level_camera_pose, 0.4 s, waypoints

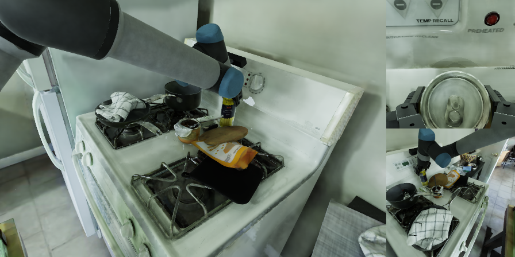R 167 366 789, 40 86 31, 61 0 -79, 53. Camera 497, 3 54 84, 100 -6 0
R542591447540586531561500421053

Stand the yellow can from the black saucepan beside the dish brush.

R542593448539587530561500421014
